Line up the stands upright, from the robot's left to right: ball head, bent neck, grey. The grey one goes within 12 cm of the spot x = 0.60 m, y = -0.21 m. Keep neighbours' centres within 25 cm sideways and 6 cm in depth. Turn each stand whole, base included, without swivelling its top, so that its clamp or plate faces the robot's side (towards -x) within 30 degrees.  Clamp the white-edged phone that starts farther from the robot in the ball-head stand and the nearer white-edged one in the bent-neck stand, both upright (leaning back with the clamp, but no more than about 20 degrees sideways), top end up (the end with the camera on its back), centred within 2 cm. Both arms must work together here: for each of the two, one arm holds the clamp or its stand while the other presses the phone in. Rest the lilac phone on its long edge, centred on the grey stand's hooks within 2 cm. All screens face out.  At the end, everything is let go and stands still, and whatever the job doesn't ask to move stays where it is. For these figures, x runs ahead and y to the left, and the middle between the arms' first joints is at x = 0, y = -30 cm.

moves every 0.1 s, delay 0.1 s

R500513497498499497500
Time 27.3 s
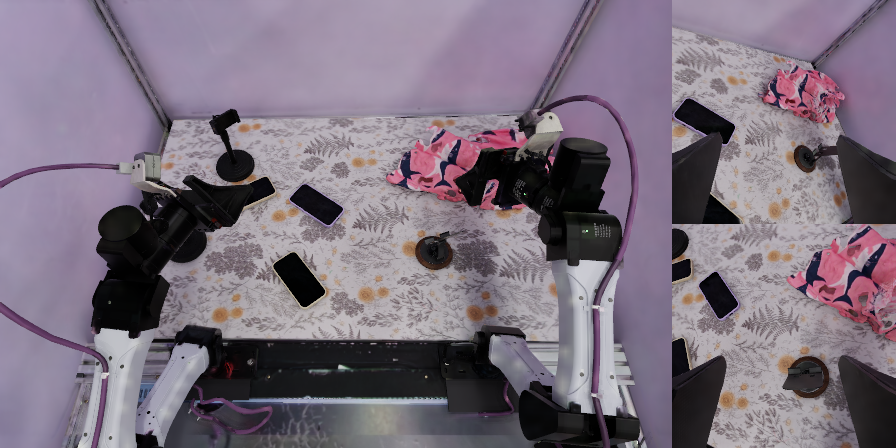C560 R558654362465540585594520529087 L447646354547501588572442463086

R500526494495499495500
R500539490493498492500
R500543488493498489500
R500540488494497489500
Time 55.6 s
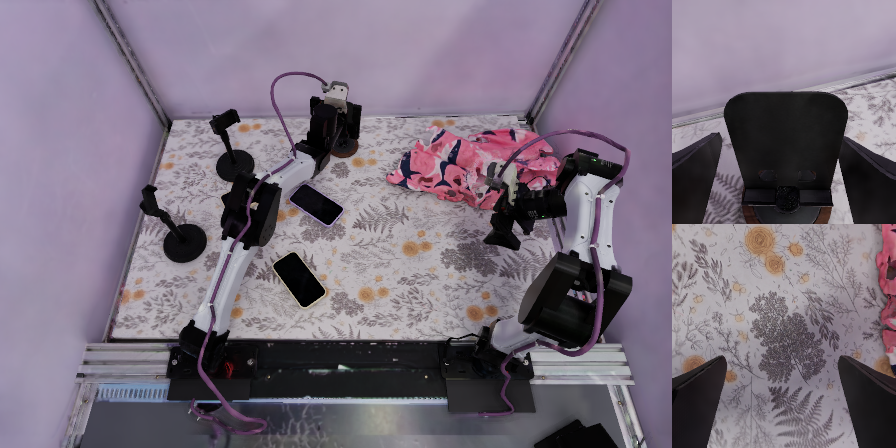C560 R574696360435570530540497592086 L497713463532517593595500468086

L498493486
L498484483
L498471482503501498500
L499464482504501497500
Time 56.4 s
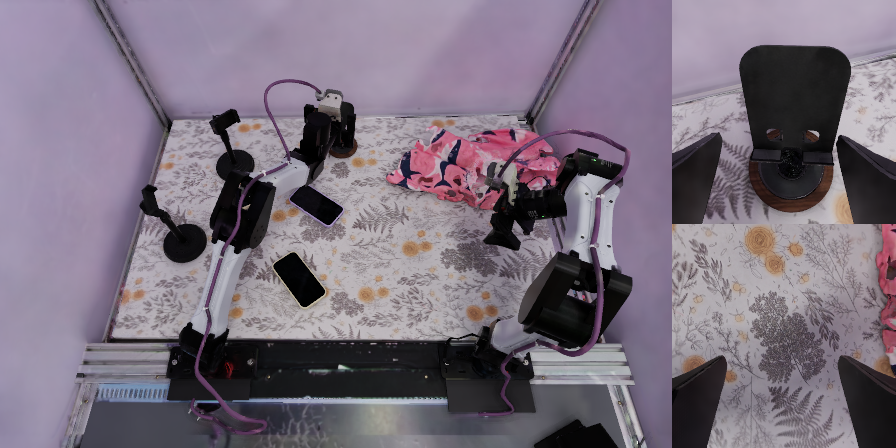C560 R574696360435570530540497592086 L492714455532519593595500468086

L496481476498496497500
L493484475495492495500
L490488474492487494500
L486495473487483493500
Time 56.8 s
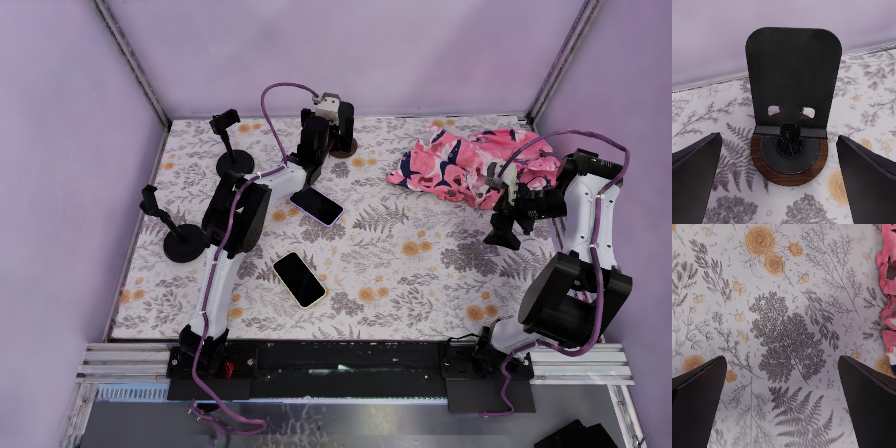C560 R574696360435570530540497592086 L491711449529520593595499470086

L482503472483479493500
L480509471480478493500
L477514471479477494500
L476515469478476494500
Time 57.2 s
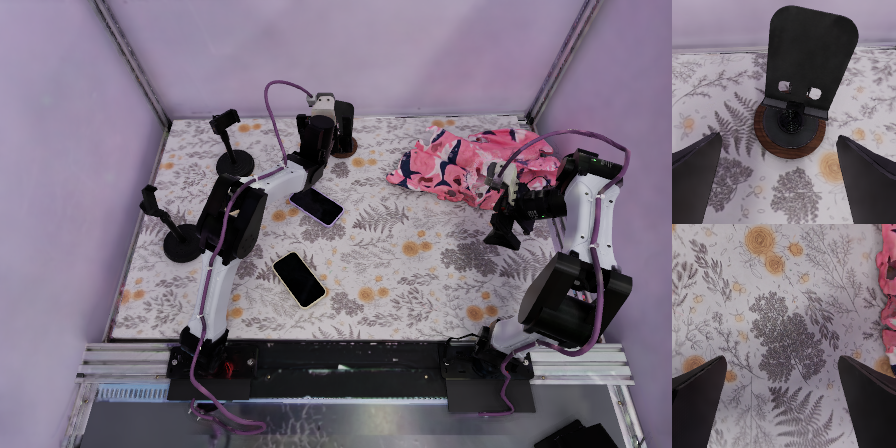C560 R574696360435570530540497592086 L488711443516531594599490486086

L476513469478475494500
L477506469479475493500
L478500469480474493500
L477500467480474493500
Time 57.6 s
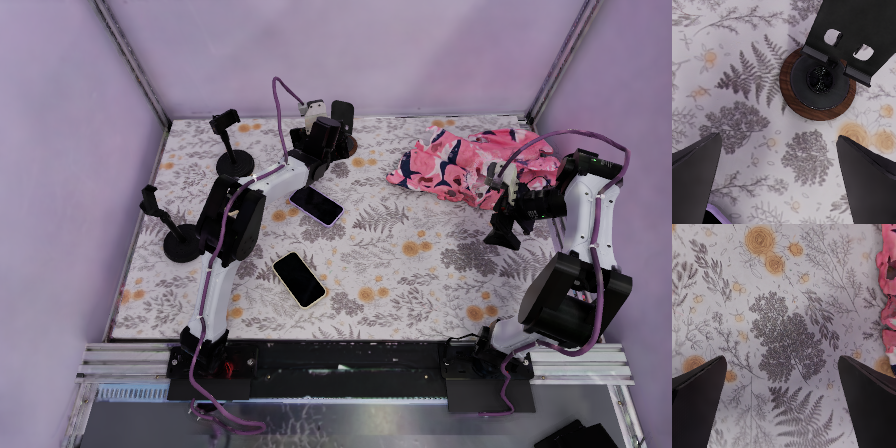C560 R574696360435570530540497592086 L482718436500549587599485509086

L476503465480474494500
L475508463479474495500
L474512461477474496500
L473515462477474497500
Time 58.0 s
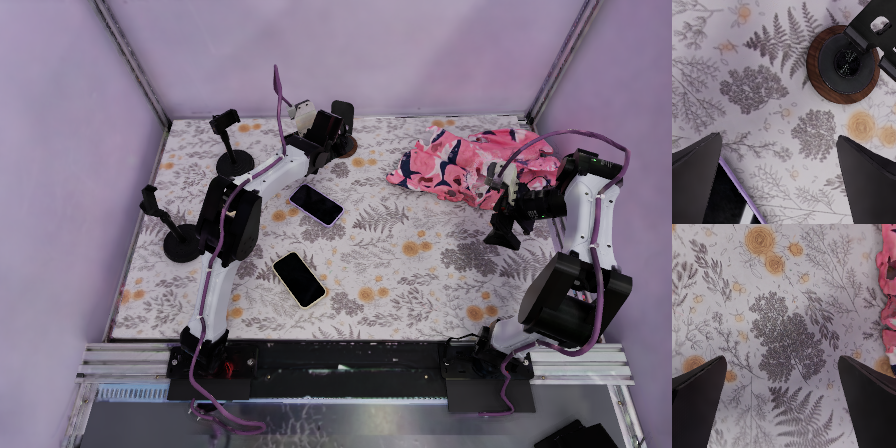C560 R574696360435570530540497592086 L478717430488563577593480531086

L473522461475474498500
L470533458472474499500
L467538456470474499500
L467537457472475499500
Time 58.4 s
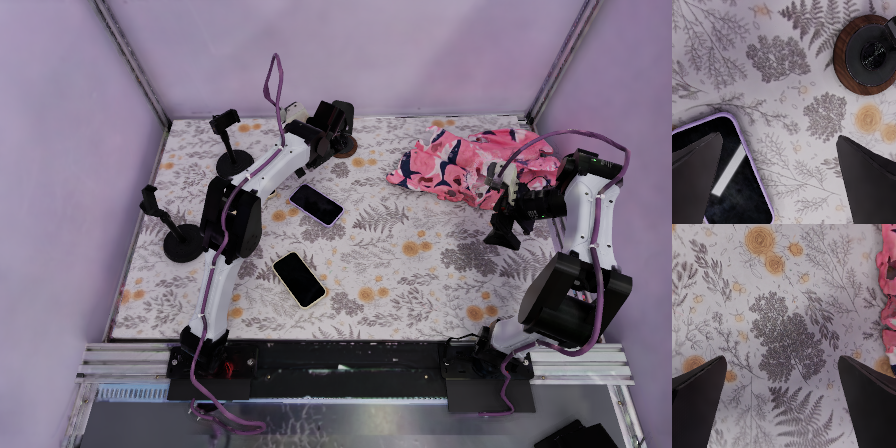C560 R574696360435570530540497592086 L475717424479575562583480552086

L472531459475478499500
L479524465480483500500
L484521470483487501500
L486520475485490501500
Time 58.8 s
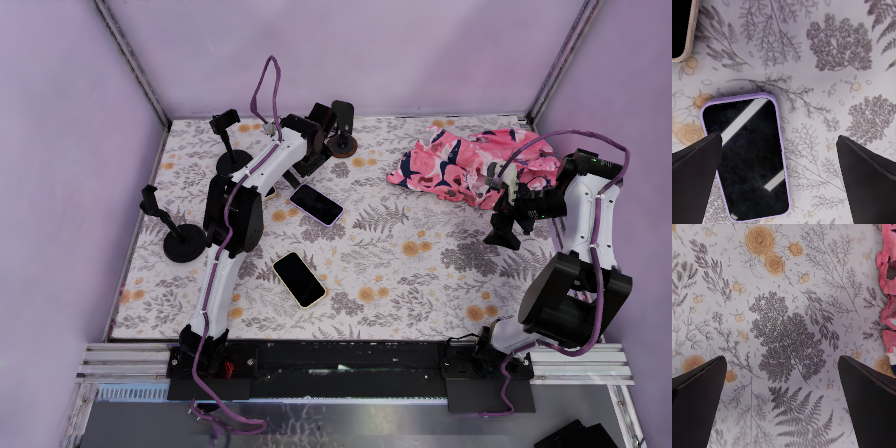C560 R574696360435570530540497592086 L470722417473585544572487568086

L486520478487491502500
L486520480488492502500
L487519482489493503500
L488520483490494503500
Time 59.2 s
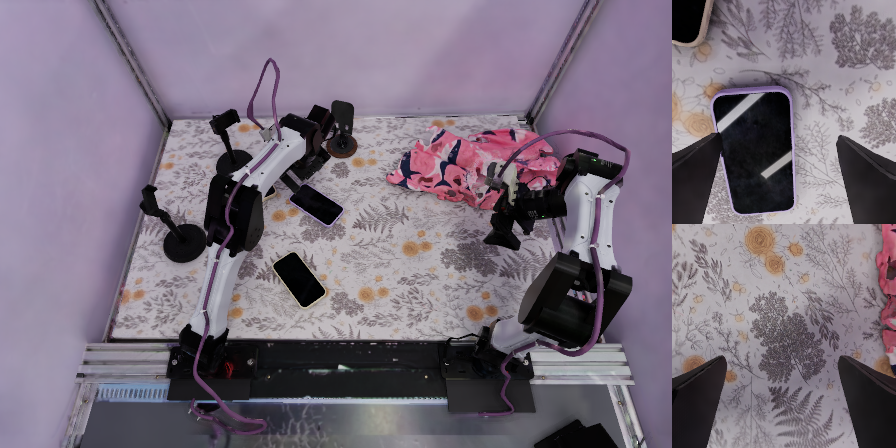C560 R574696360435570530540497592086 L469724415473588538568489573086

L488523483490495504500
L488521484490495504500
L488520484491496504500
L488519484491496505500
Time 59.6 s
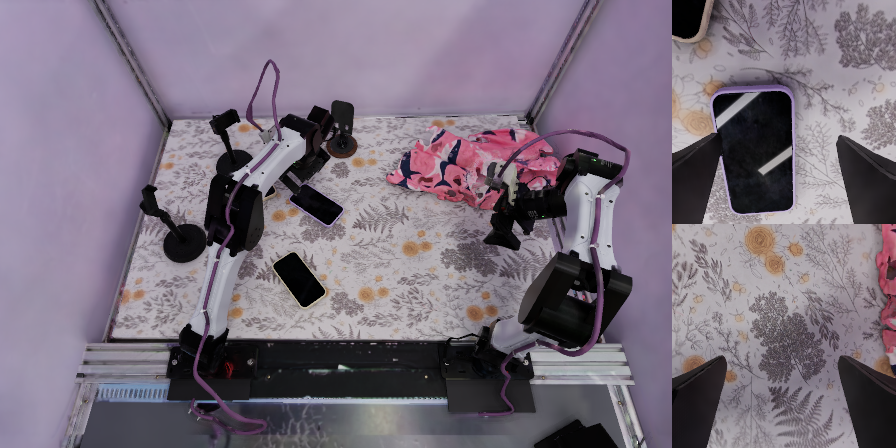C560 R574696360435570530540497592086 L469726415473589537566490574086

L488518484491496505500
L488516485491496505500
L488516485491497505500
L489514486492497504500
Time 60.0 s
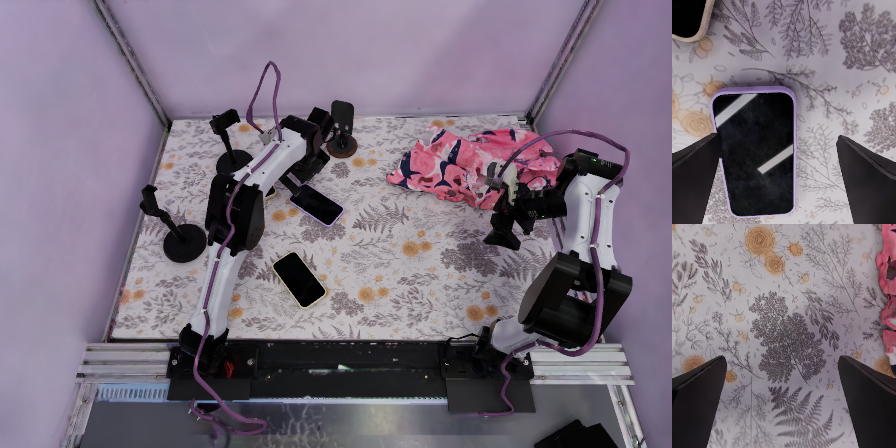C560 R574696360435570530540497592086 L468728414472589535565491575086

L491507489494498503500
L494502492497499502500
L497500495
L499500497
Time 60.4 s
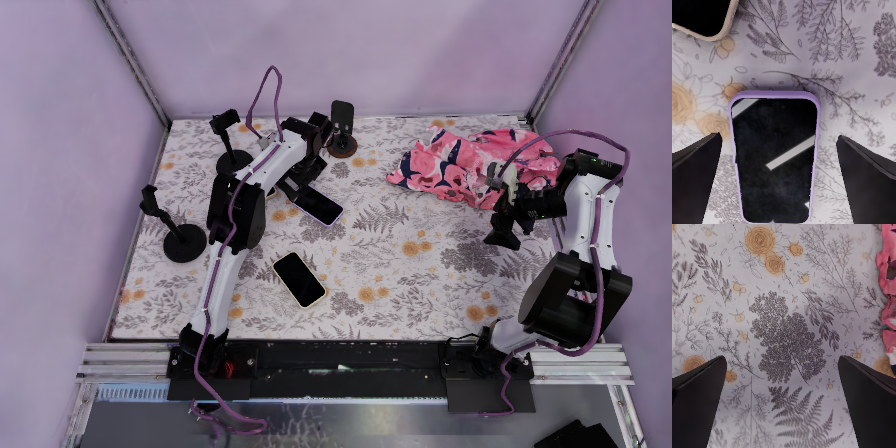C560 R574696360435570530540497592086 L466730411469590529564497577086

hold
hold
L500498501
L501497501
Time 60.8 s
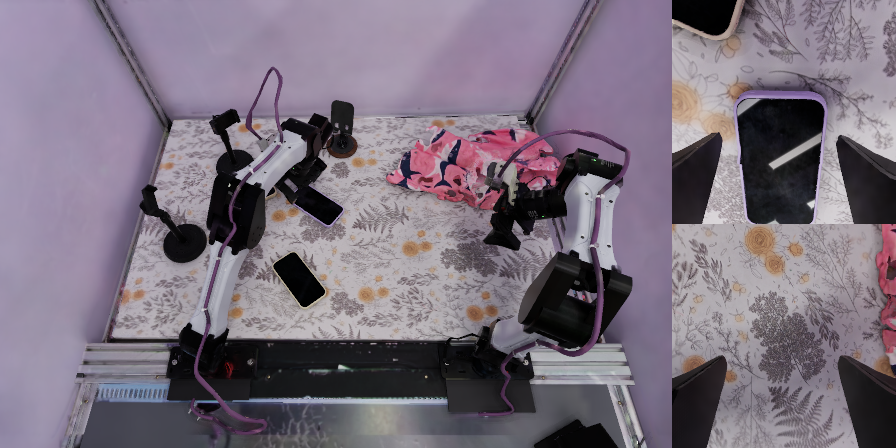C560 R574696360435570530540497592086 L466731410468591528564499577086

L501497502
L501497502
L501496502
L501496502
L501497501
L501497501
L500497501
L500497501
L500497501
L501497501
L501496501
L500497501
L500499502
L501501502
L502503502501500500500
L502506501501500501500
L501505501
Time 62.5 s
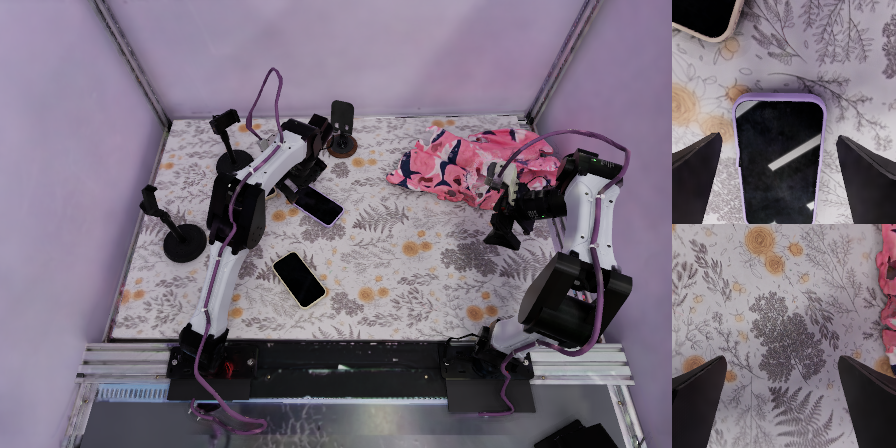C560 R574696360435570530540497592086 L465731411468590529564498577086

L500505500
L500503501
L500503500
L500503500
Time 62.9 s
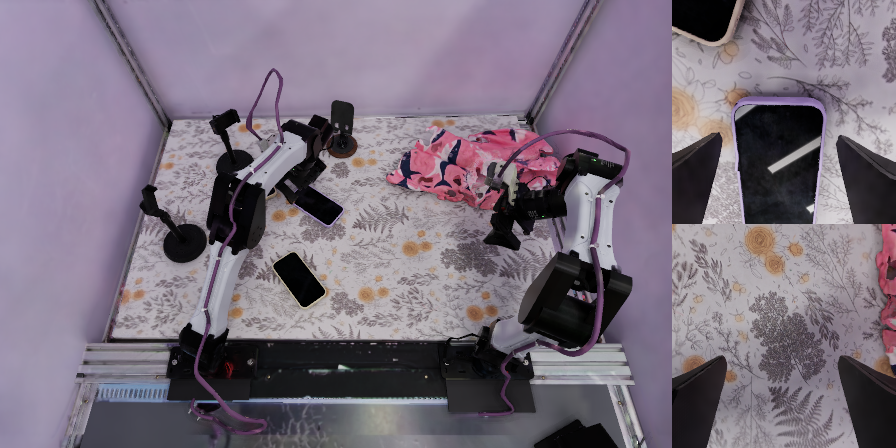C560 R574696360435570530540497592086 L465732411467590529564498577086

L501503500
L500503500
L500503500
L501503499
L501503499
L500503499
L500503499
L500502499
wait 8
L500503500
L500504499
L500506499
L501507499
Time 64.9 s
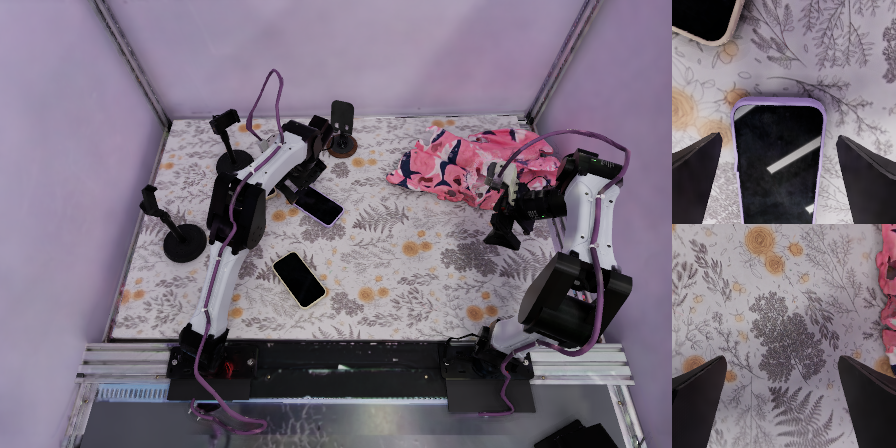C560 R574696360435570530540497592086 L465733411467590529563498577086

L501507500
L502507501
L501508500
L501508500
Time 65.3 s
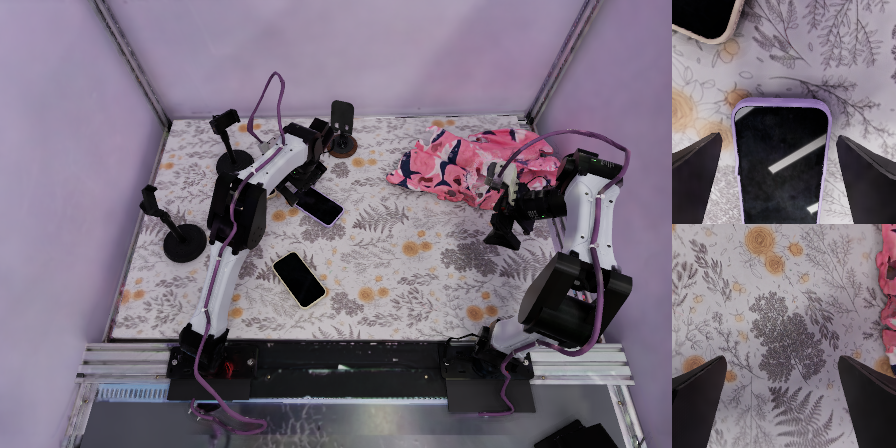C560 R574696360435570530540497592086 L465734410467590529563499577086

L501509501
L502508502
L502508503
L501508502
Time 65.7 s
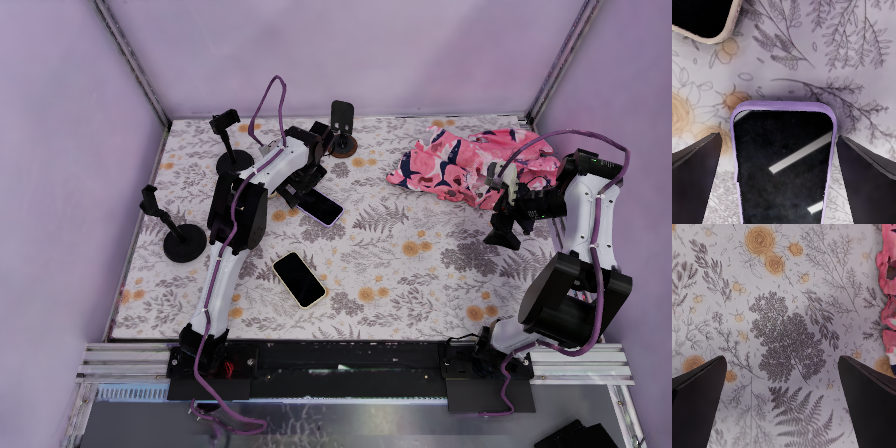C560 R574696360435570530540497592086 L465737410467590528563499577086

L501506502
L501505501
L501504501
L500504501
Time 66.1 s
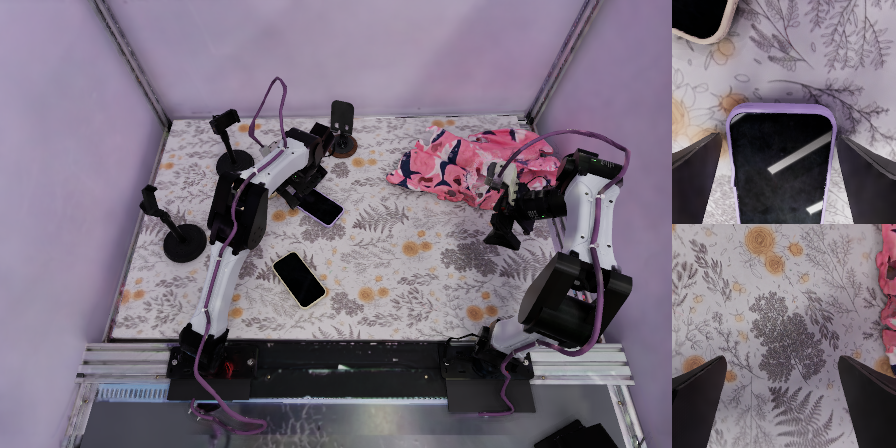C560 R574696360435570530540497592086 L466738410467590529563498577086

L500503501
L500503500
L500503500499499500460
L500503500499499500460
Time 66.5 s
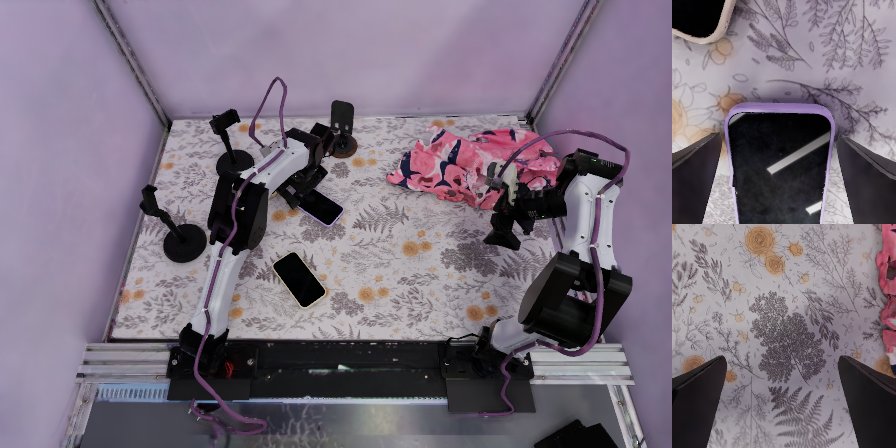C560 R574696360435570530540497592086 L466738410467590529563498577081

L500503500499499500460
L500503501499500500460
L500503501499500500460
L500503501
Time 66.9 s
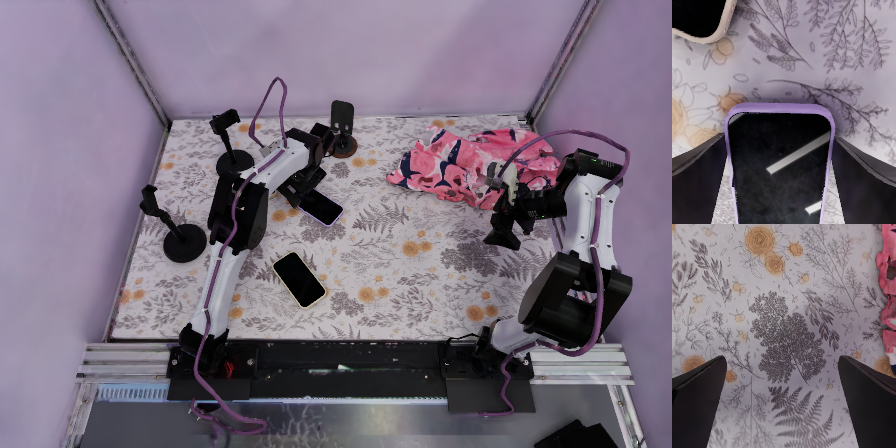C560 R574696360435570530540497592086 L466738410467590529563498577076

L500503501
L500503500
L500503500
L501503500
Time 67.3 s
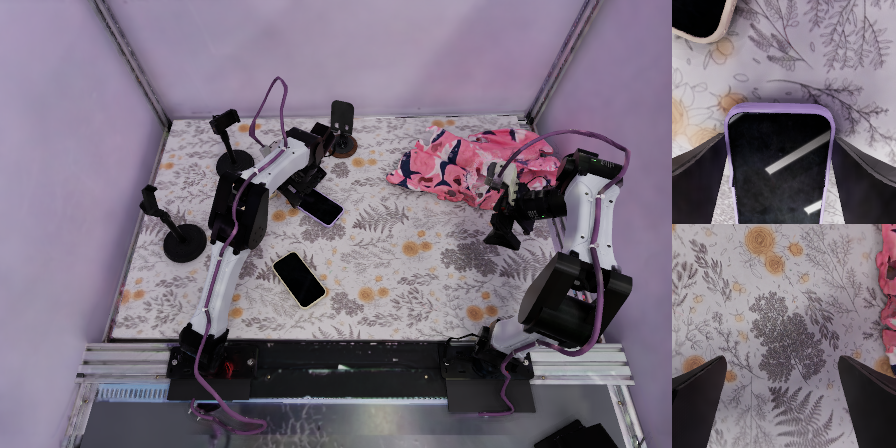C560 R574696360435570530540497592086 L466738410467590529563499577076

L501503500
L501503500
L501503500
L500495500
L501487500
L501477500501500499490
L503468501503500498490
L506459504507499495490
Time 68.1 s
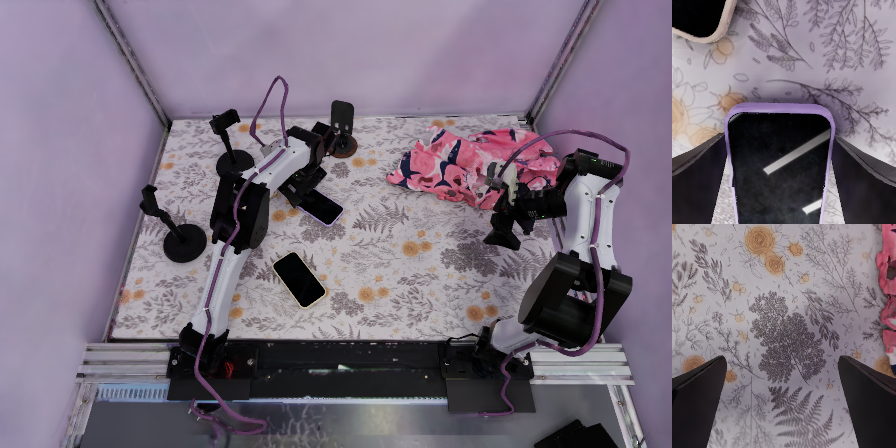C560 R574696360435570530540497592086 L466737410466590528563500577076

L510450507511498493490
L515447512517496490490
L521442516523495487490
L525438519528495484490
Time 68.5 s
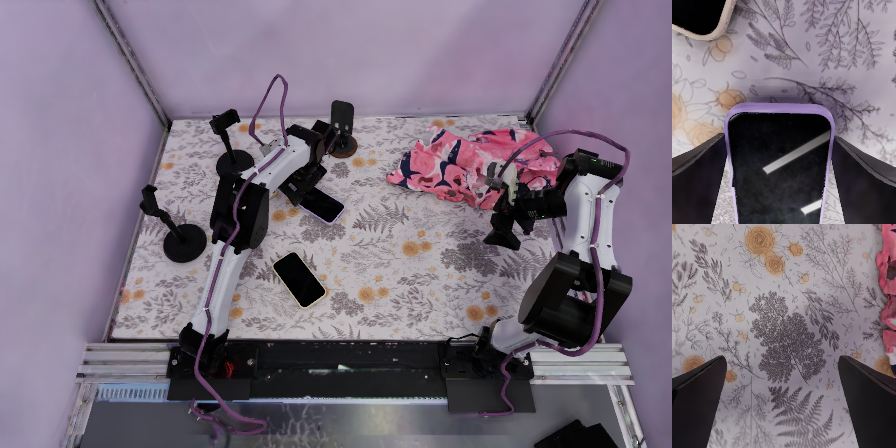C560 R574696360435570530540497592086 L467736411467590529561496579076

L528437522532495483490
L529438527534494482490
L529439531535493482490
L529439533536492481490
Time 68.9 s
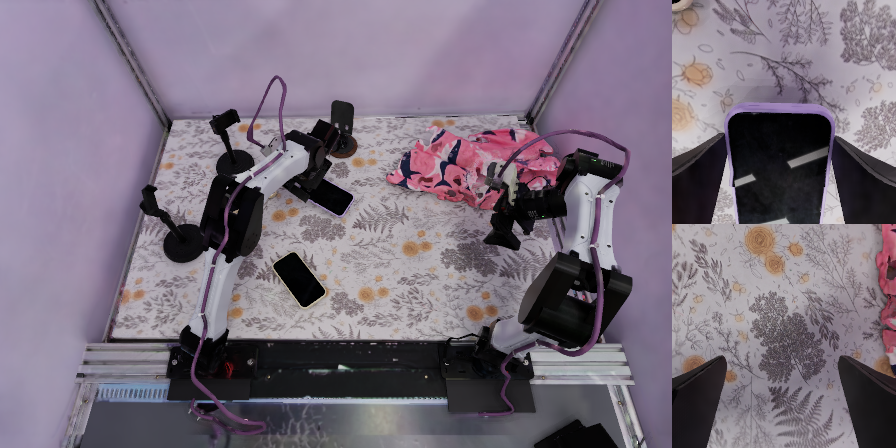C560 R574696360435570530540497592086 L473730414475586545556475579076

L529437533537492481490
L529433533539492480490
L523434529533494483490
L523430530533494482490
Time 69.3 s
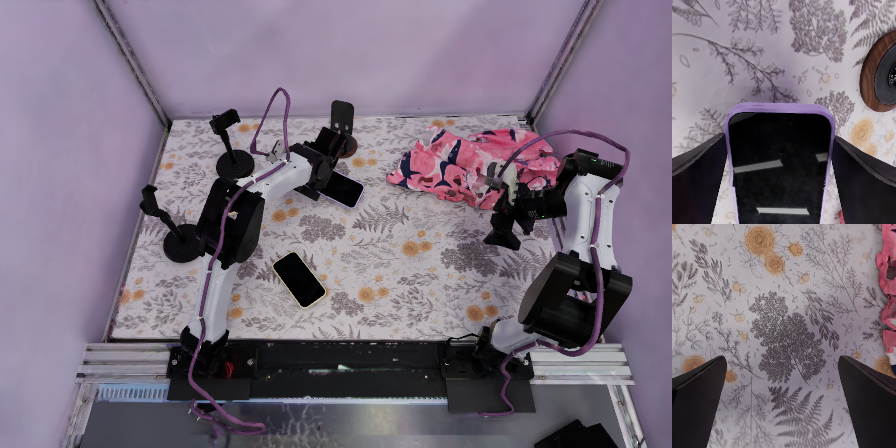C560 R574696360435570530540497592086 L480728418481577561547453574076

L517432526527495485490
L518431525529494484490
L520429524531494483490
L524427525535493481490
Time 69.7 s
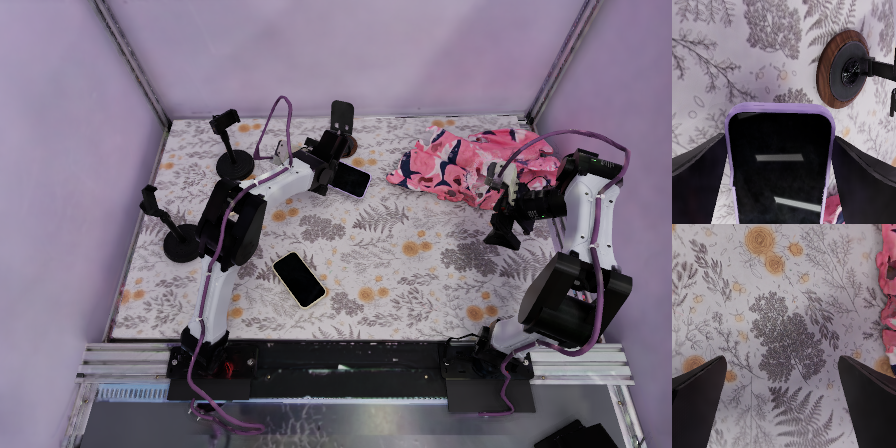C560 R574696360435570530540497592086 L484725423484568571540438568076

L520429521531495483490
L515429518526496486490
L515426520528495484490
L511430517525495486490
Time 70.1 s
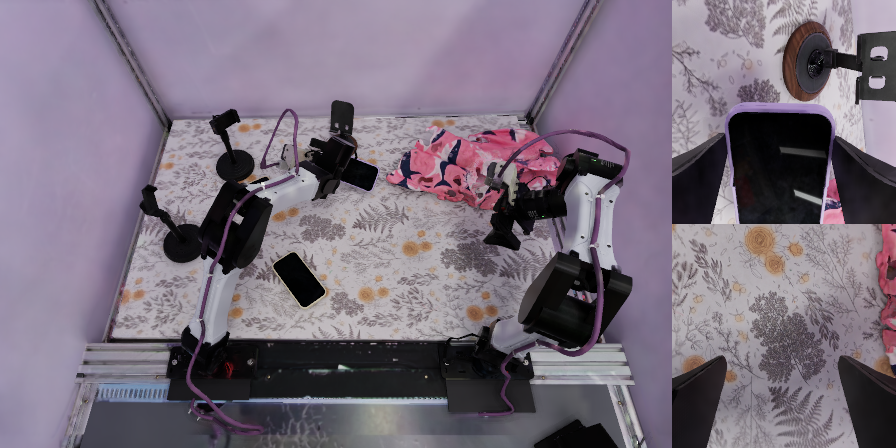C560 R574696360435570530540497592086 L489723426486558580534426559076

L515429520529494483490
L520428520532494482490
L523428521534494480490
L523432521534493480490
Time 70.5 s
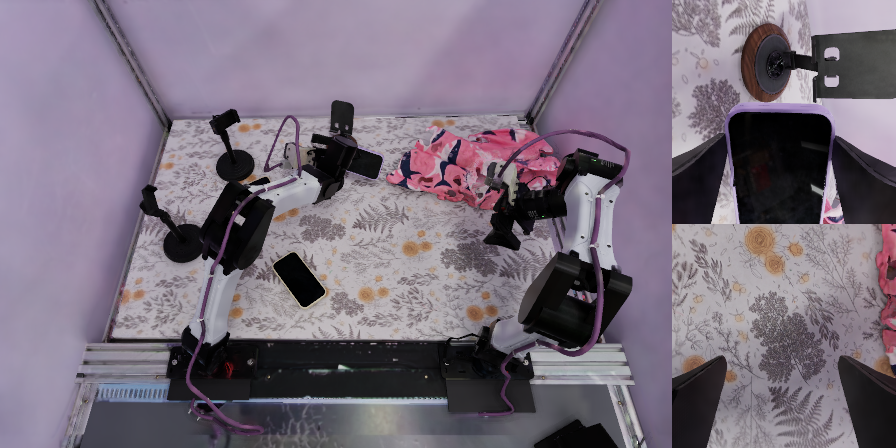C560 R574696360435570530540497592086 L493716430487545588525415547076

L519441519530493482490
L514448517527494483490
L509450513522495486490
L506446510519496487490
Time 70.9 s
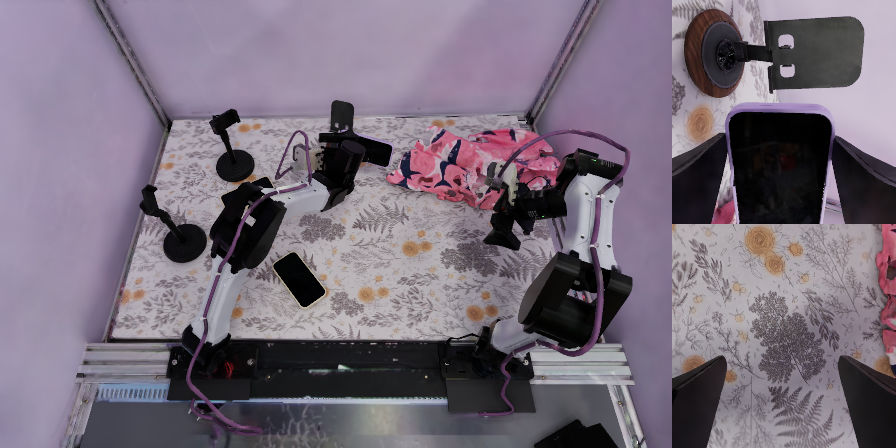C560 R574696360435570530540497592086 L498713434487530594516407532076

L504444507517497488490
L505446506515499489490
L505449505513499490490
L505451504512500490490
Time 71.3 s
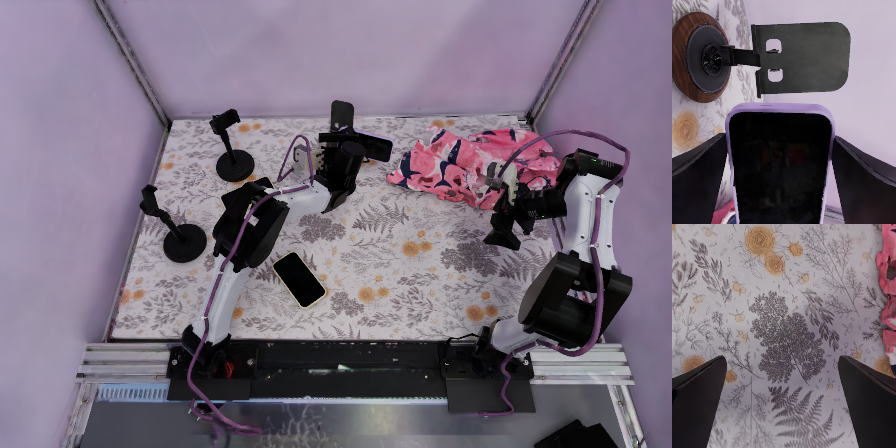C560 R574696360435570530540497592086 L498711436485525596513405527076

L505454503511500491490
L505457503510500492490
L504461502509500493490
L502468500507500495490
